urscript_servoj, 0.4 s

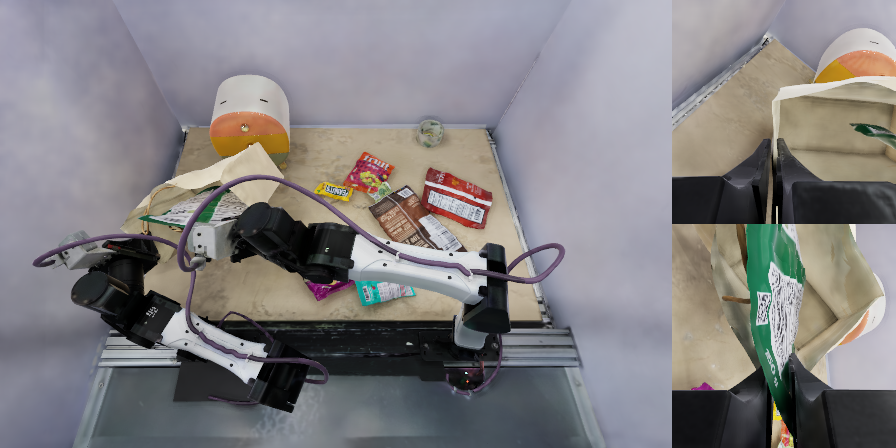R joints 77 104 102 -23 21 -44, 202 190 312, 53 75 -40, 68 -10 73, 10. L joints 68 23 23 -5 47 -28, 201 437 238, 93 36 -7, 34 -79 51, 4. Camera -108 12 857, 48 0 -88, 0 -100 0
servoj([1.3426, 1.8094, 1.7826, -0.3973, 0.3615, -0.7619]) # right
rq_move(227) # right
servoj([1.1859, 0.3930, 0.3979, -0.0825, 0.8182, -0.4845]) # left
rq_move(244) # left

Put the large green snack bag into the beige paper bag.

servoj([1.3428, 1.8026, 1.7857, -0.4088, 0.3605, -0.7572]) # right
rq_move(162) # right
servoj([1.1871, 0.3961, 0.3973, -0.0843, 0.8168, -0.4789]) # left
rq_move(255) # left
